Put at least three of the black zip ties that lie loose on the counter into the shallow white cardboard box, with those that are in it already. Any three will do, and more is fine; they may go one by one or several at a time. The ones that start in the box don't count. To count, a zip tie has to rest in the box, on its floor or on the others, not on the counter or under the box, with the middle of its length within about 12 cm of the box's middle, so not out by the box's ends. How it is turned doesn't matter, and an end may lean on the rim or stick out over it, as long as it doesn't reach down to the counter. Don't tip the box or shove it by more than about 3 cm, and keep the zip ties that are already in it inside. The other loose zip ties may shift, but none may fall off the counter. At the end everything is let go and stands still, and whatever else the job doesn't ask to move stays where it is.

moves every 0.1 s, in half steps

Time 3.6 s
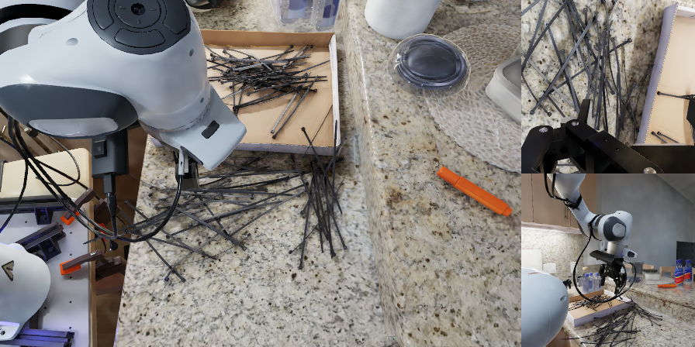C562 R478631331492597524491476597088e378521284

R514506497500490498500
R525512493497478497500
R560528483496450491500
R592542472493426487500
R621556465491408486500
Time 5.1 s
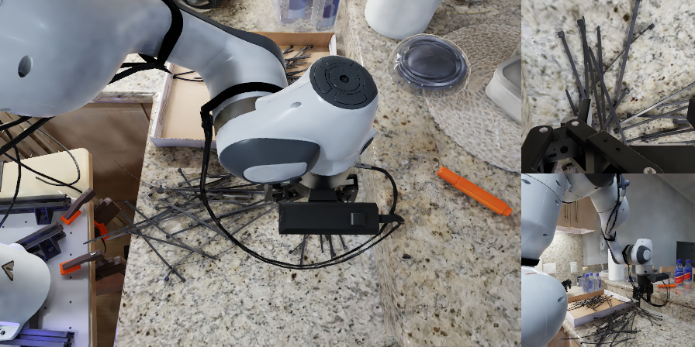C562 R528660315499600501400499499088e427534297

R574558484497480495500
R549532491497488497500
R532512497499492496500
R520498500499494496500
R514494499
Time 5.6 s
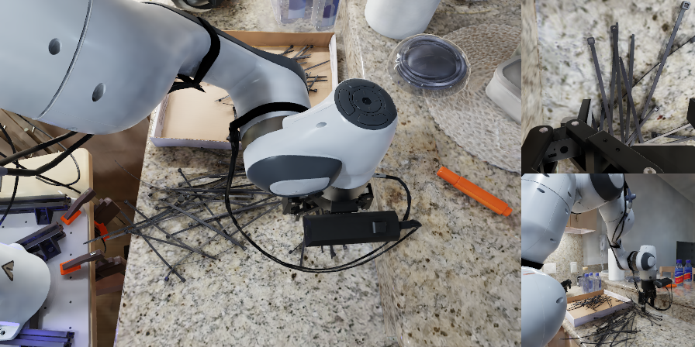C562 R535666314499600500400499493088e434539298

R510494498
R509496496
R507498496
R505498497
hold
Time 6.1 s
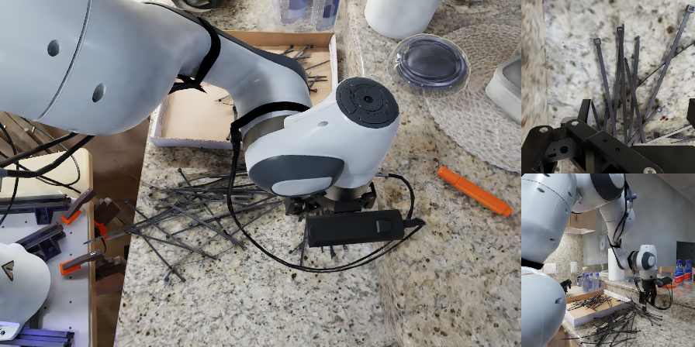C562 R536666313500600500400500492088e435539298

hold
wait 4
R498510500
R498518500
R498534500
R498548500
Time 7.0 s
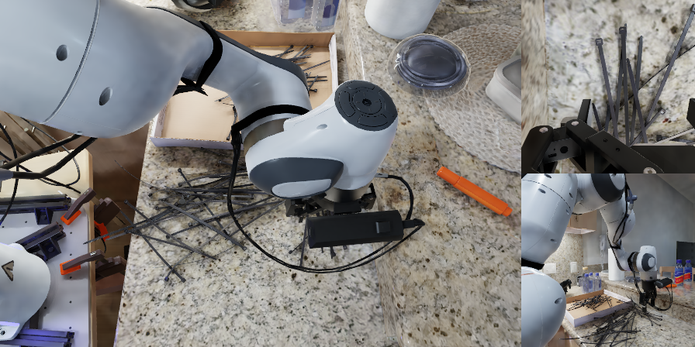C562 R537668313501600500400501491088e436540298

R498552500
R498552498
R496540499
R498528500
R498514500
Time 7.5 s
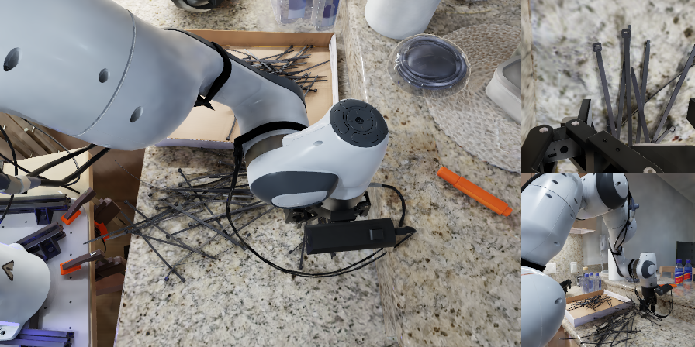C562 R536676313500600499400500491088e439543299

R498506500
hold
hold
hold
R498498500502502500460
R497496503502502500460
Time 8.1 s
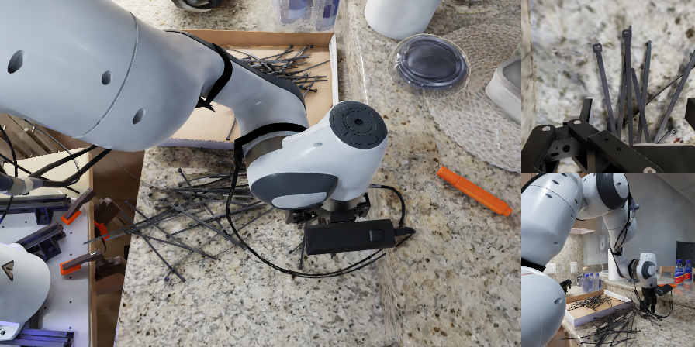C562 R537676313501600499400501491081e439544299

R497496503502502500460
R497494503502502502460
R497494503502502502460
R496494501502502502460
R494496501502502502460
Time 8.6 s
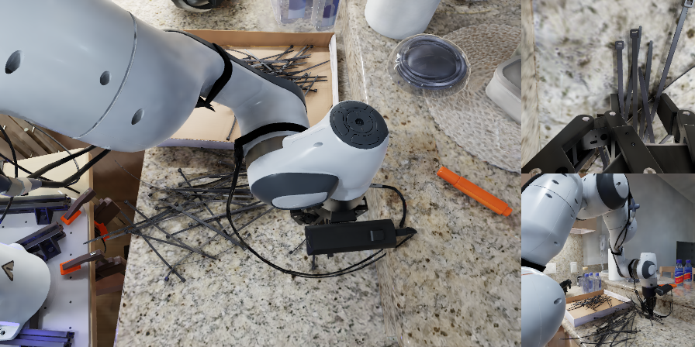C562 R537676313501600500400501492035e439543299

R492498502500500502461
R493500504500500502470
R493500504500500502479
R492494502500500502488
R490488502500500502488
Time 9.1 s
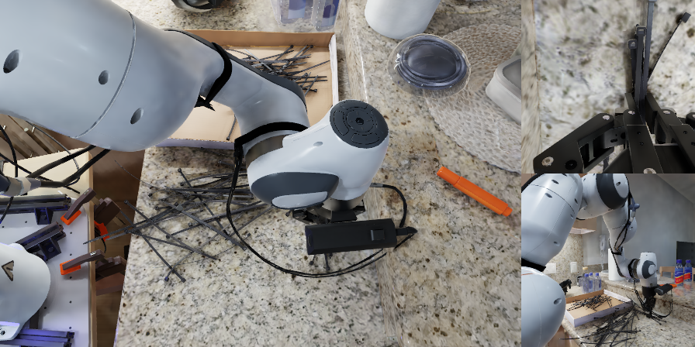C562 R537675313501600500400501492012e439543298

R490472500500500502488
R488458501
R486434501
R480416500
R477408499
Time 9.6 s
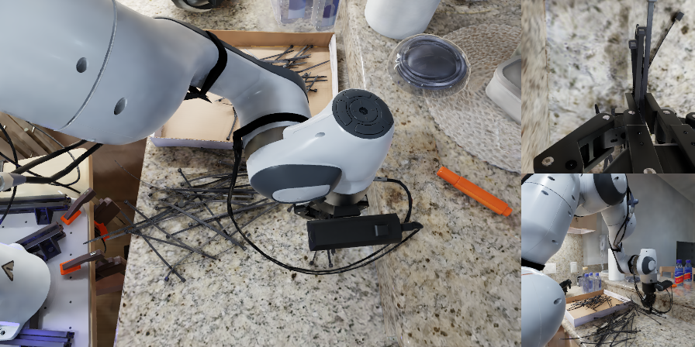C562 R538669314502600500400502491012e436541298

R475406497
R474420495
R474434495
R476458493
R476476493
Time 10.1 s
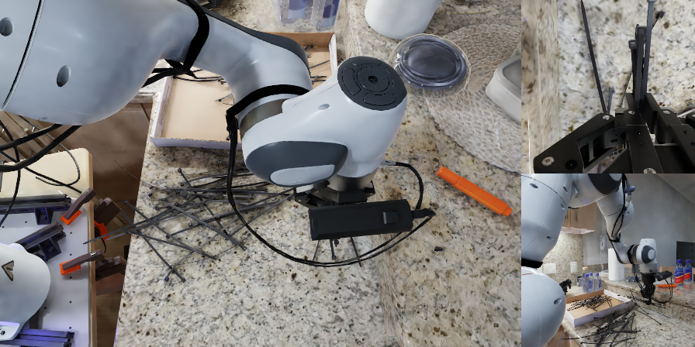C562 R537657314502600501400502491012e431536296

R478486493
R480490492
R480490492
R482488494
R484488493
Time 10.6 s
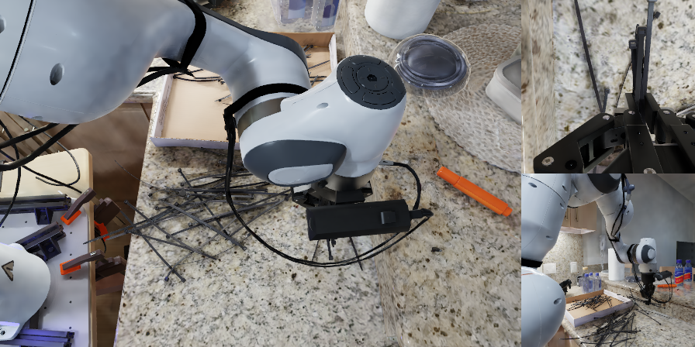C562 R535657314501600501400501491012e430536296

R489490494
R493494495
R497498497
hold
hold
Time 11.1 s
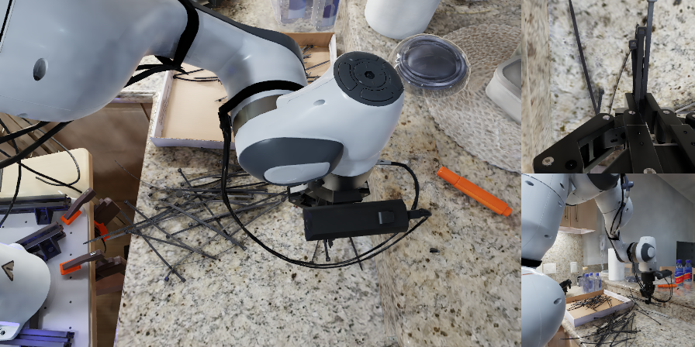C562 R534656313500600500400500491012e429535296

R503504503
R503502503
R503502503
R504502501
R504502499
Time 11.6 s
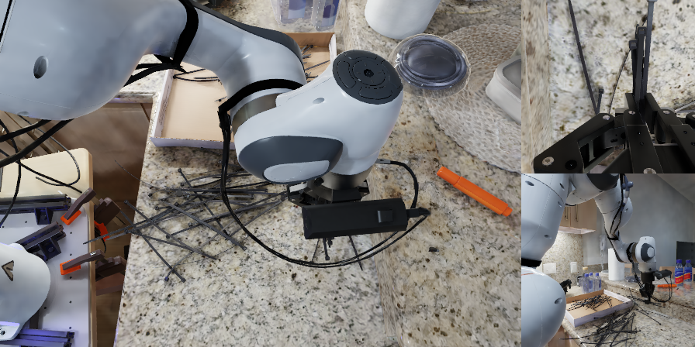C562 R534656313500600500400500491012e429535296

R504502499
R504502499
R504502501
R504502501
R504502501
R504502501
R504502501
R504502501
R499502513
R495502524
R480500558
R466500587
R449500622
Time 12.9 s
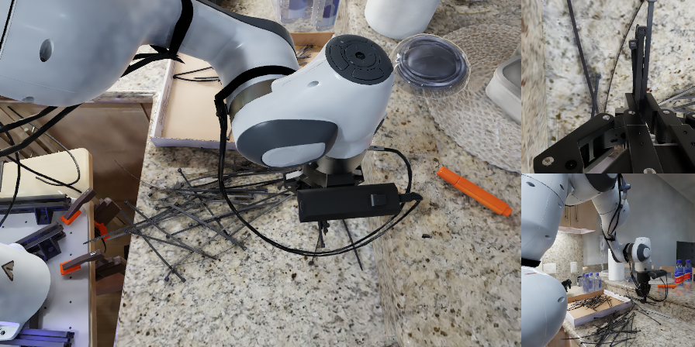C562 R532656321500600500400500492012e428535299

R434500641
R426498649
R424494648
R423492646505502497490
R424490641508502498490
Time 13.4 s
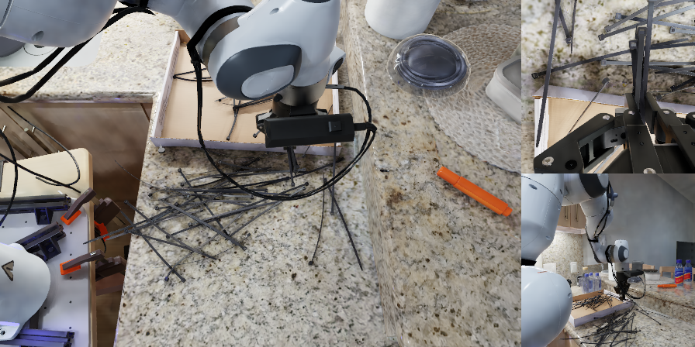C562 R520657351499600500400499491012e425535306

R426490641510502498490
R428490640510502498490
R430498642512502497490
R433504645512502497490
R447530624512502497490
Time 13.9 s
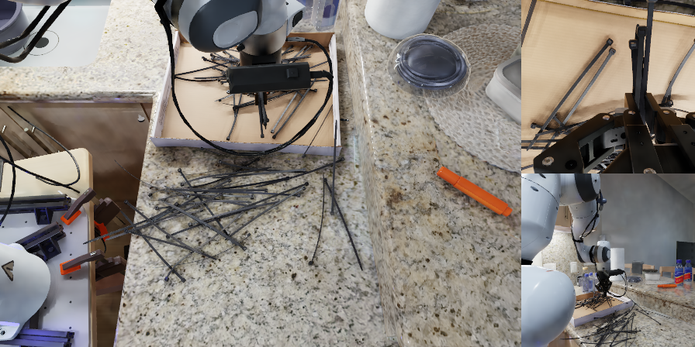C562 R505657378500600504400500491012e422535312

R463556602512502499490
R482562567510502500490
R497560542508502500490
R506536525506502501490
R508516519506502501490
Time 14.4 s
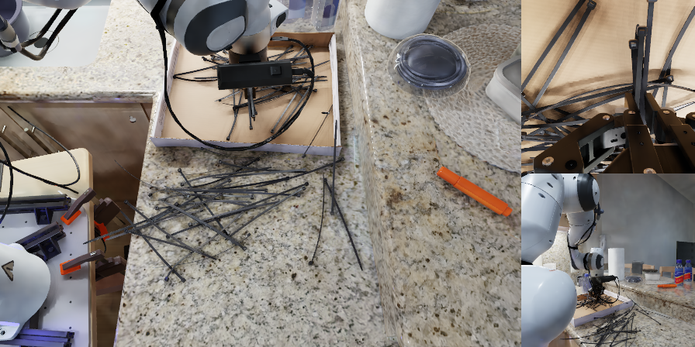C562 R501667388499600506400500491012e425539317

R508500517506502501490
R507496515506502499490
R504496511506502499490
R503498512506502501490
R500498510
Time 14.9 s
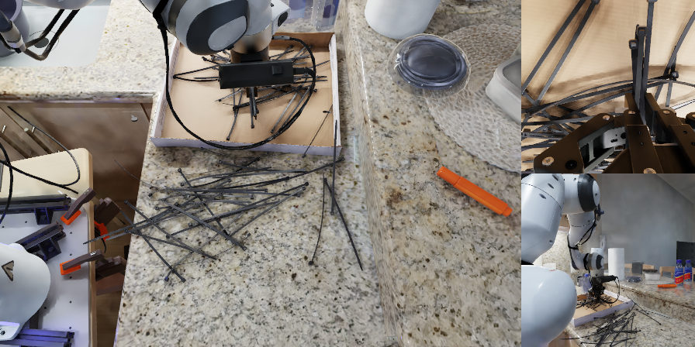C562 R502666389500600507400501492012e426539317

R499500506
hold
hold
hold
hold
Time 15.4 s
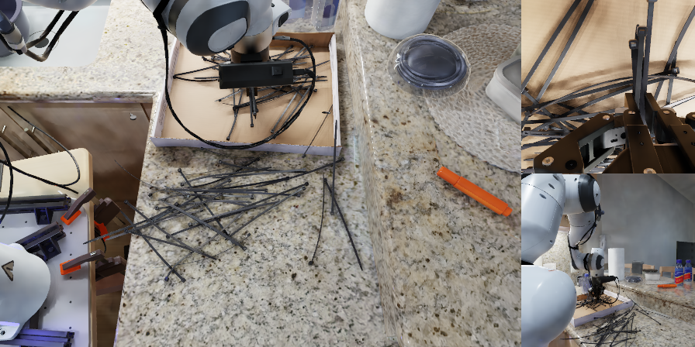C562 R502667389500600509400500493012e426540317

hold
hold
R500498500500498500540
R500496498500498500540
R500492498498500500540
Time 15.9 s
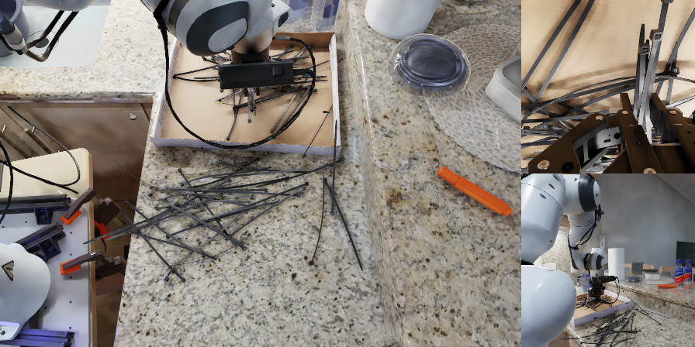C562 R502667389499600509400500492026e426539317

R500490498498500498532
R499470496496500499523
R498454492496500499514
R497420486492500500505
R493392477486500501500
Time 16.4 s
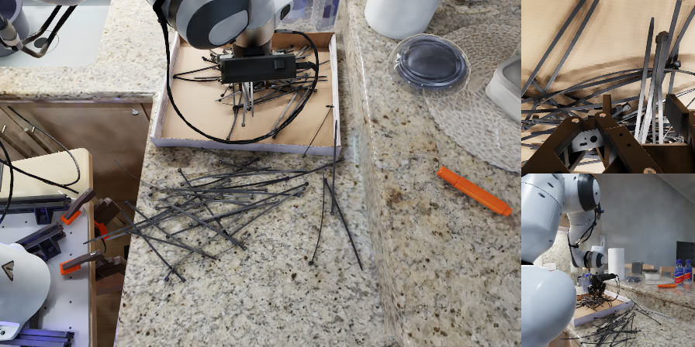C562 R503662390500600509400501492053e425538316

R492372473484500501500
R491366469482500500500
R491386469483502498500
R491410469485504497500
R490446473487506499500
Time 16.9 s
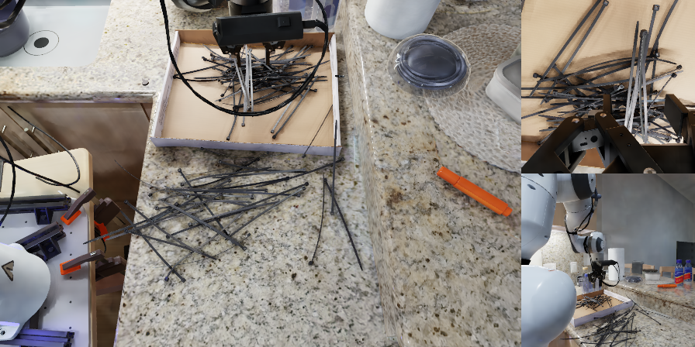C562 R503641389500600505401501490053e418533312

R491472477488506501500
R491488479488506501500
R494492481490506500500
R494492483489506498500
R494492483489506498500
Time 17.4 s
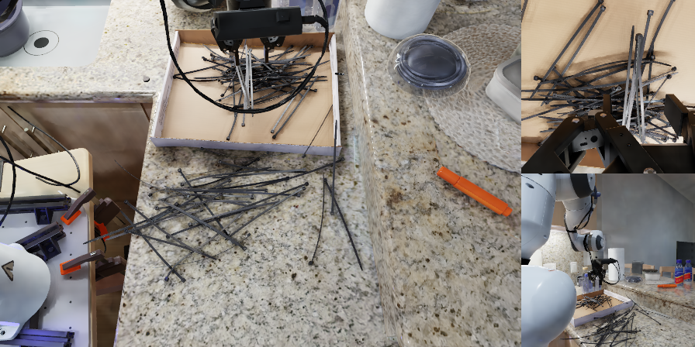C562 R502640387500600503400500490053e418533311

R495492487492504500500
R496492491
R499494494
R501496496
hold
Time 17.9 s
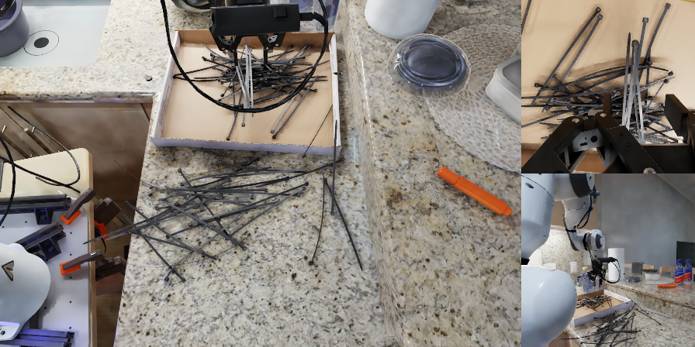C562 R502639386500600500400500492053e417532311

hold
hold
hold
hold
hold
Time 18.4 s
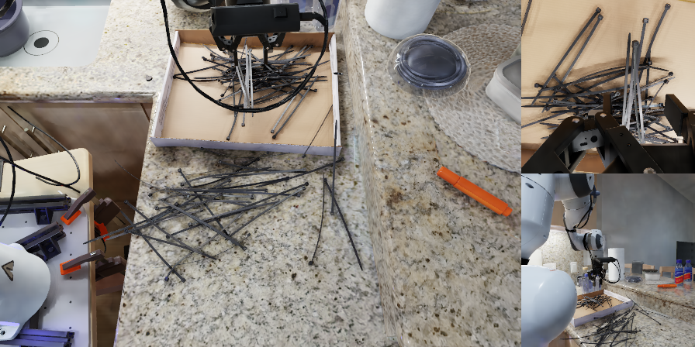C562 R502639386500600500400500492053e417532311

hold
hold
hold
hold
hold
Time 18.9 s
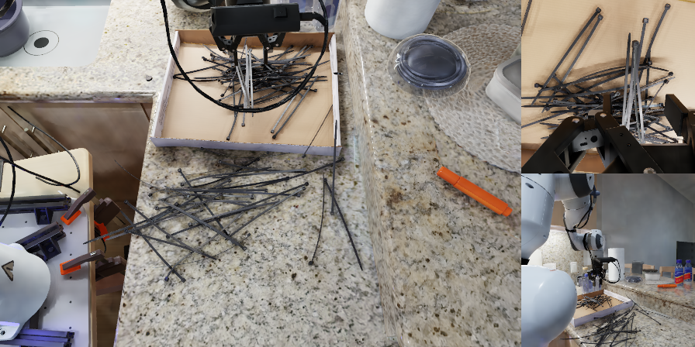C562 R502639386500600500400500492053e417532311

hold
hold
hold
hold
hold
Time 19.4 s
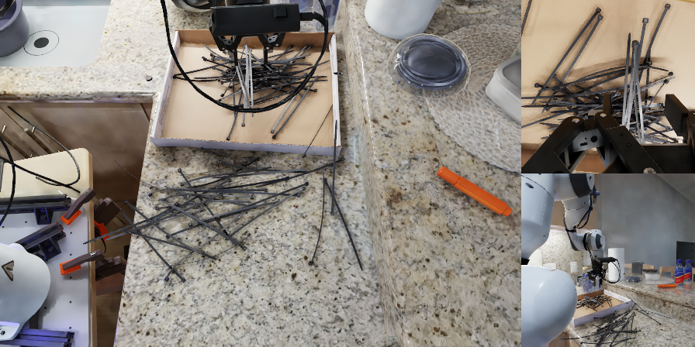C562 R502639386500600500400500492053e417532311

done
